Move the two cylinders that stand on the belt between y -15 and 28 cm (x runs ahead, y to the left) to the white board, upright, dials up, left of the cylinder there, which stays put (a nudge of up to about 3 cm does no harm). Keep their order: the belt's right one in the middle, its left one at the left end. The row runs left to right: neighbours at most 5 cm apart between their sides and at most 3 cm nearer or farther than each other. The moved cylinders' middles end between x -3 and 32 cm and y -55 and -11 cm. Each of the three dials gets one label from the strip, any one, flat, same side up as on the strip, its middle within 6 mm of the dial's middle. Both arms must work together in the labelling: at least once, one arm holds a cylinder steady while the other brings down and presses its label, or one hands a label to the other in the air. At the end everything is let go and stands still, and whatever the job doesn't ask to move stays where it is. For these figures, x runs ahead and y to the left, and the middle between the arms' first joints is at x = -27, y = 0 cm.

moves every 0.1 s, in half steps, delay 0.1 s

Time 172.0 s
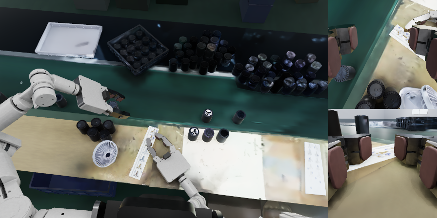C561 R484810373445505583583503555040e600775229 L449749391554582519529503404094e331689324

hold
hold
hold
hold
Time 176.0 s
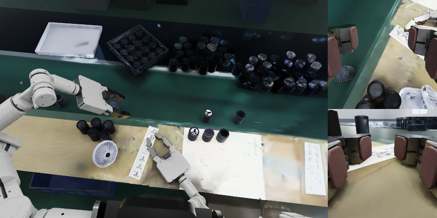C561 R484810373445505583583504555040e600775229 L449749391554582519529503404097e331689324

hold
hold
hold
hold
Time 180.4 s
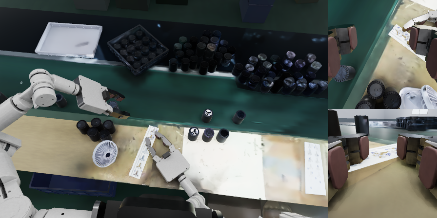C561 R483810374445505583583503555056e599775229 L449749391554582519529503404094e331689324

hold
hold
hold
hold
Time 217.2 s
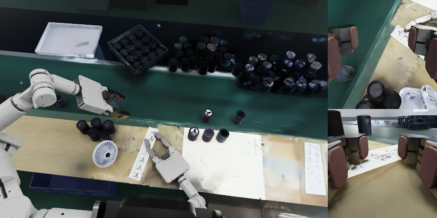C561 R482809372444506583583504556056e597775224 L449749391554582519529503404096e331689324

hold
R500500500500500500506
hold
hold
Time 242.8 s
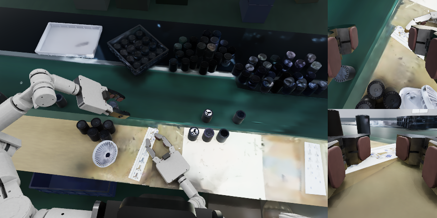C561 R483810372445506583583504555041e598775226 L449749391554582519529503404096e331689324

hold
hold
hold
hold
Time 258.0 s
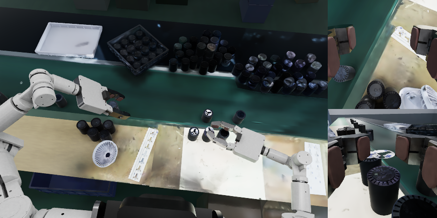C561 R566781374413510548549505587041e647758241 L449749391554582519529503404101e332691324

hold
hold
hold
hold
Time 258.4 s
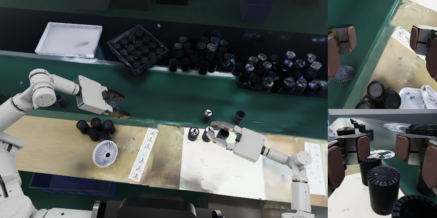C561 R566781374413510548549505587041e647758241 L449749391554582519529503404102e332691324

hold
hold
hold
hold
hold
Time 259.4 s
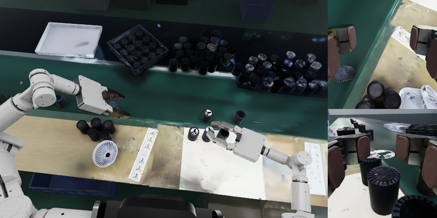C561 R566781374413510548549505587041e647758241 L449749391554582519529503404102e332691324

hold
R502516501
R504532501
R504534501
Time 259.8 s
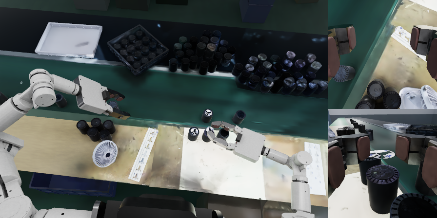C561 R567783374413510549549504587041e646758241 L449749391554582519529503404100e332691324

R503532499
R503524499
R500518500
R500512500
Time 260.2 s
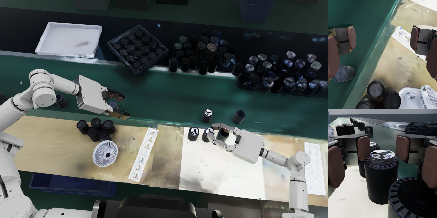C561 R567788374413510549549504587041e645759243 L449749391554582519529503404102e332691324

R500506500
hold
hold
hold
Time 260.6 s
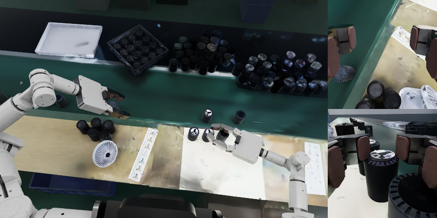C561 R568789374413510549549504587041e644759243 L449749391554582519529503404102e332691324

hold
hold
hold
hold
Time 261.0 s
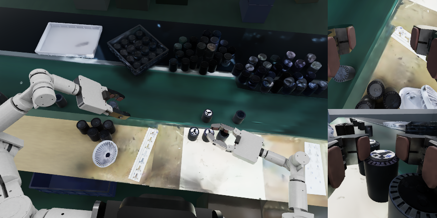C561 R567789374413510549549504587041e644759243 L449749391554582519529503404100e332691324

hold
hold
hold
hold
hold
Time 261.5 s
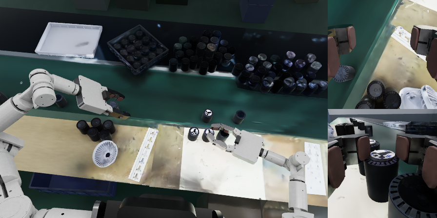C561 R567789374413510549549504587041e644759243 L449749391554582519529503404100e332691324

hold
hold
R500502500
hold
R500502500
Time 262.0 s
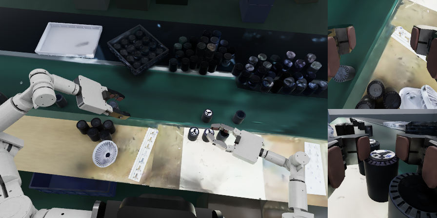C561 R567789374413510549549504587041e644759243 L449749391554582519529503404100e332691324

R500500500
hold
hold
hold
hold
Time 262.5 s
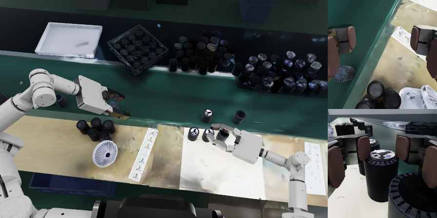C561 R567789374413510549549504587041e644760243 L449749391554582519529503404100e332691324

hold
hold
hold
hold
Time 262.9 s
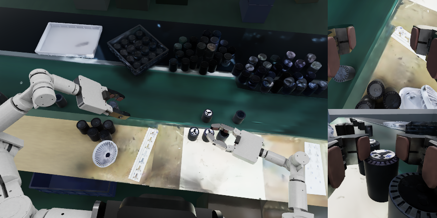C561 R567789374413510549549504587041e644760243 L449749391554582519529503404102e332691324

hold
hold
hold
hold
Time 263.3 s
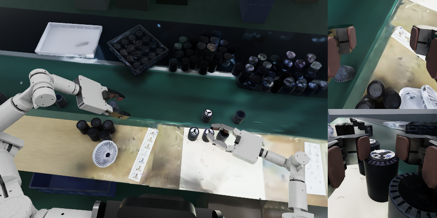C561 R567789374413510549549504587041e644760243 L449749391554582519529503404102e332691324

hold
hold
hold
hold
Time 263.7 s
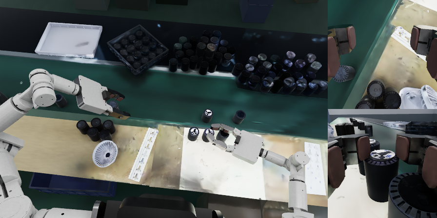C561 R567789374413510549549504587041e644760243 L449749391554582519529503404100e332691324

hold
hold
hold
hold
hold
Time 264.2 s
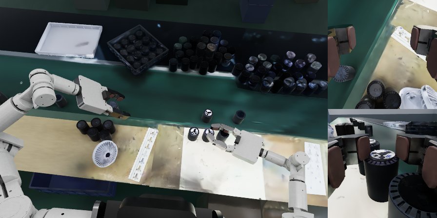C561 R567789374413510549549504587041e644760243 L449749391554582519529503404100e332691324

hold
hold
hold
hold
hold
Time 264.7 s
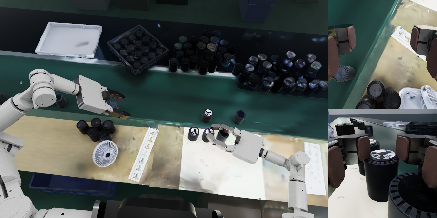C561 R567789374413510549549504587041e644760243 L449749391554582519529503404100e332691324

hold
hold
hold
hold
hold
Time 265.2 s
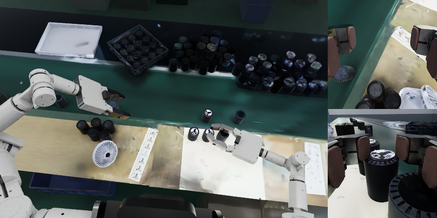C561 R567789374413510549549504587041e644760243 L449749391554582519529503404100e332691324

hold
hold
hold
hold
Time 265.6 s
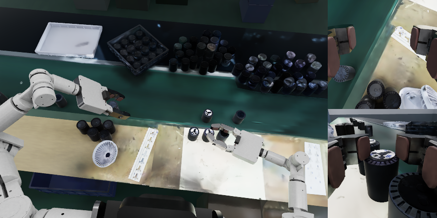C561 R567789374413510549549504587041e644760243 L449749391554582519529503404102e332691324

hold
hold
hold
hold
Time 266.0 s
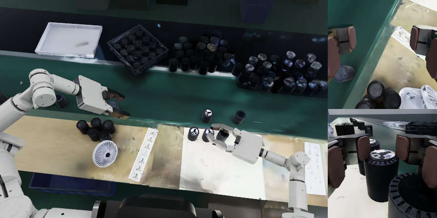C561 R567789374413510549549504587041e644760243 L449749391554582519529503404102e332691324

hold
hold
hold
hold
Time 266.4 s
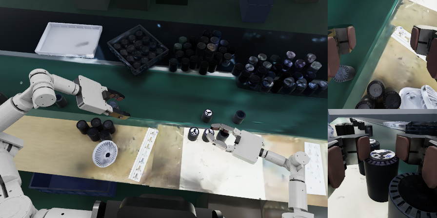C561 R567789374413510549549504587041e644760243 L449749391554582519529503404100e332691324

hold
hold
hold
hold
hold
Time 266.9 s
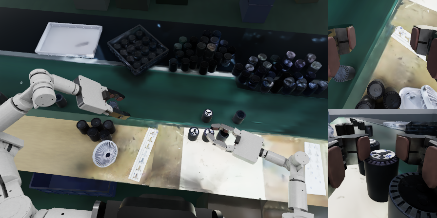C561 R567789374413510549549504587041e644760243 L449749391554582519529503404100e332691324

hold
hold
hold
hold
R498500499
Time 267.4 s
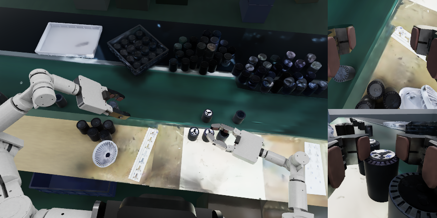C561 R567789374413510549549504587041e644760243 L449749391554582519529503404100e332691324

R498498496
R499500497
R498502499
R498504499
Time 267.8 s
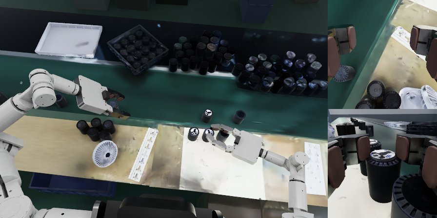C561 R567789373413510548549504587041e644760243 L449749391554582519529503404102e332691324

hold
hold
hold
hold
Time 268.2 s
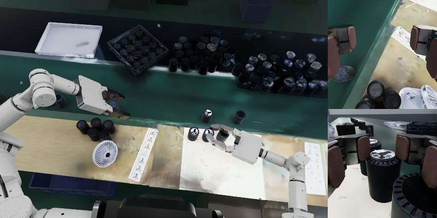C561 R567789373413510548549504587041e644760243 L449749391554582519529503404102e332691324

hold
hold
hold
hold
hold
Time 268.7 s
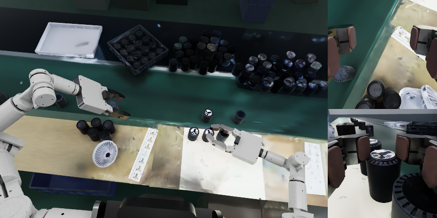C561 R567789373413510548549504587041e644760243 L449749391554582519529503404102e332691324

hold
hold
hold
hold
hold
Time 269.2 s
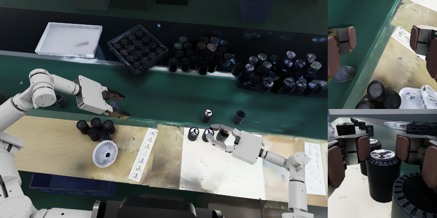C561 R567789373413510548549504587041e644760243 L449749391554582519529503404102e332691324

hold
hold
hold
hold
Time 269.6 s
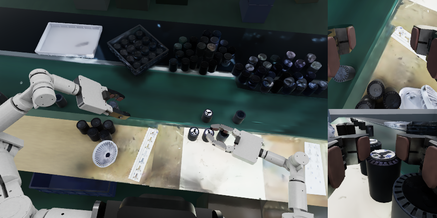C561 R567789373413510548549504587041e644760243 L449749391554582519529503404100e332691324

hold
hold
hold
hold
hold
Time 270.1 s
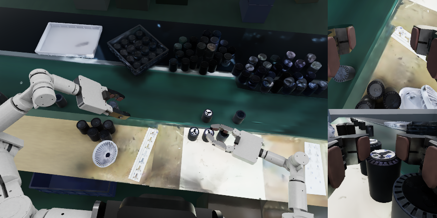C561 R567789373413510548549504587041e644760243 L449749391554582519529503404100e332691324

hold
hold
hold
hold
hold
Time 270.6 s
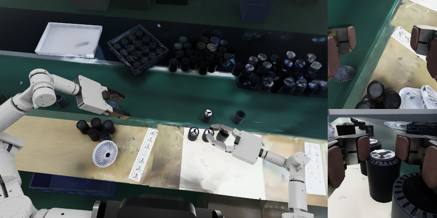C561 R567789373413510548549504587041e644760243 L449749391554582519529503404100e332691324

hold
hold
hold
hold
hold
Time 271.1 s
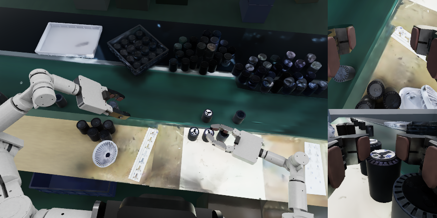C561 R567789373413510548549504587041e644760243 L449749391554582519529503404100e332691324

hold
hold
hold
hold
hold
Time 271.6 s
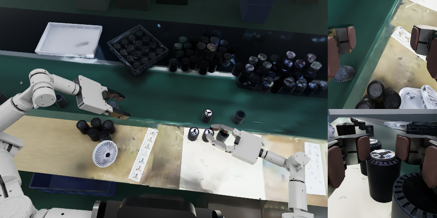C561 R567789373413510548549504587041e644760243 L449749391554582519529503404100e332691324

hold
hold
hold
hold
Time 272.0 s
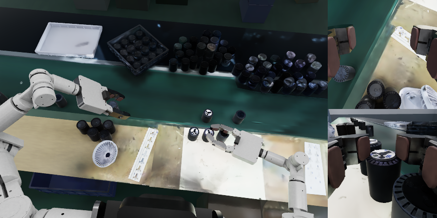C561 R567789373413510548549504587041e644760243 L449749391554582519529503404102e332691324

hold
hold
hold
hold
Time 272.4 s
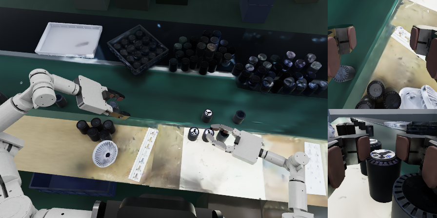C561 R567789373413510548549504587041e644760243 L449749391554582519529503404102e332691324

hold
hold
hold
hold
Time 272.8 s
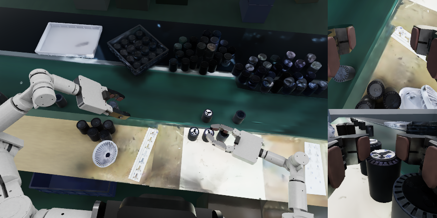C561 R567789373413510548549504587041e644760243 L449749391554582519529503404100e332691324

hold
hold
hold
hold
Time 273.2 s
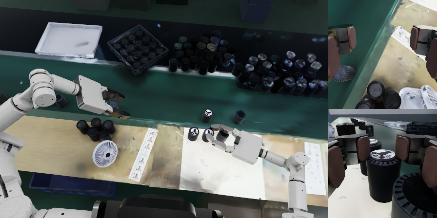C561 R567789373413510548549504587041e644760243 L449749391554582519529503404102e332691324

hold
hold
hold
hold
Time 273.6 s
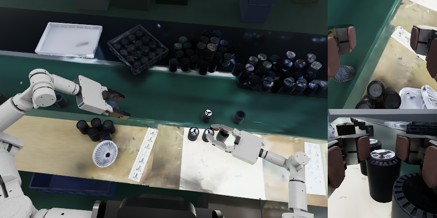C561 R567789373413510548549504587041e644760243 L449749391554582519529503404102e332691324

hold
hold
hold
hold
hold
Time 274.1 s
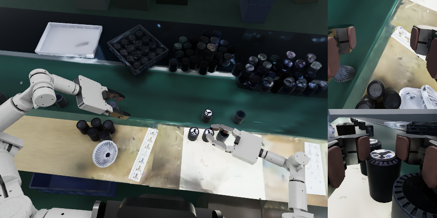C561 R567789373413510548549504587041e644760243 L449749391554582519529503404102e332691324

hold
hold
hold
hold
hold
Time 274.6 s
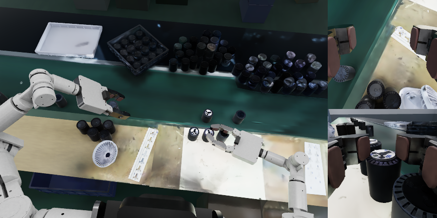C561 R567789373413510548549504587041e644760243 L449749391554582519529503404102e332691324

hold
hold
hold
hold
hold
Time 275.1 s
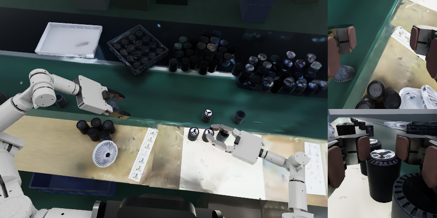C561 R567789373413510548549504587041e644760243 L449749391554582519529503404102e332691324

hold
hold
hold
hold
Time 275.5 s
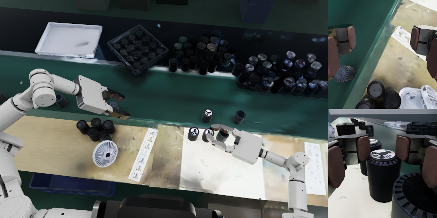C561 R567789373413510548549504587041e644760243 L449749391554582519529503404100e332691324

hold
hold
R500502500500500500522
R500502500500500500522
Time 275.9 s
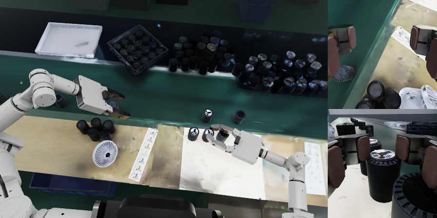C561 R567789373413510548549504587055e644760243 L449749391554582519529503404102e332691324

R500500500500500500505
hold
R486470503
R475442505
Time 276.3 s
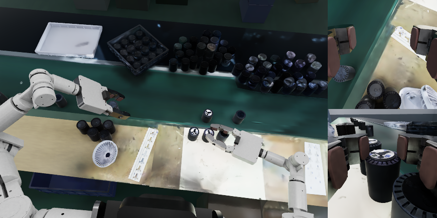C561 R565788373413510548549505587057e644760240 L449749391554582519529503404101e332691324

R433452505500510500500
R400476511501520498500
R370494505502522501500
R358498504501522503506
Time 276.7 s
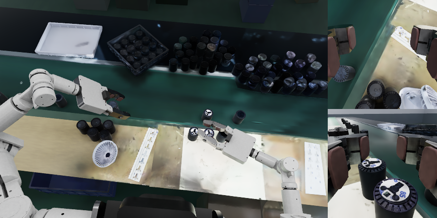C561 R548781377420510559560504580060e638763231 L449749391554582519529503404101e332691324

R359498507501524503500e431530452
R355496506502524501500e405534458
R351496504502522501507
R349490507501522503500
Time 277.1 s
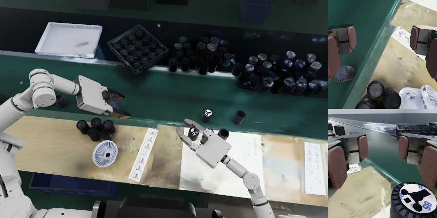C561 R520783380433510573574503567058e615770221 L449749391554582519529503404102e332691324

R358510509501522506500
R365526509503520507507e302486460
R406568503501510503500e415494497
R444584503500504507500
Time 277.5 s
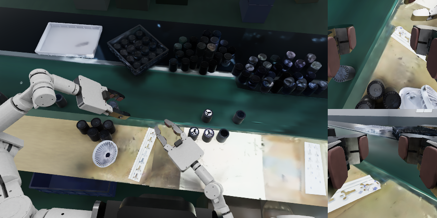C561 R492788381442507581582505558055e589772218 L449749391554582519529503404101e332691324

R470588501
R479574502
R486536503
R496510499
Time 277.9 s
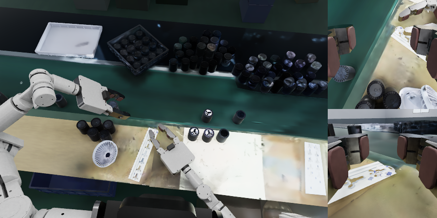C561 R488803382443506582582504557055e600775229 L449749391554582519529503404101e332691324

R500500500500500500506
hold
hold
R500500500500500500507
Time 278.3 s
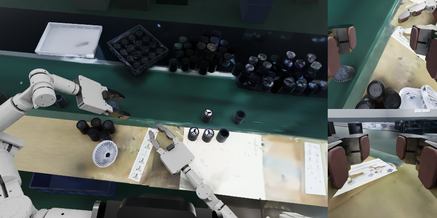C561 R488803382443506582582504557061e602775231 L449749391554582519529503404102e332691324

hold
hold
R500500500500500500506
hold
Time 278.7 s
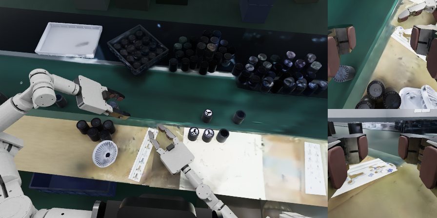C561 R488803382443506582582504557059e602775231 L449749391554582519529503404100e332691324

hold
R500500500500500500505
hold
hold
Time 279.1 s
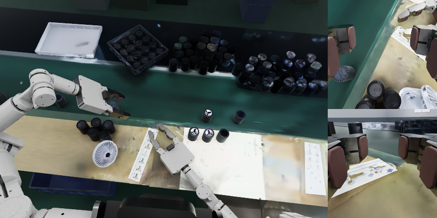C561 R488803382443506582582504557055e602775231 L449749391554582519529503404102e332691324

hold
hold
hold
hold
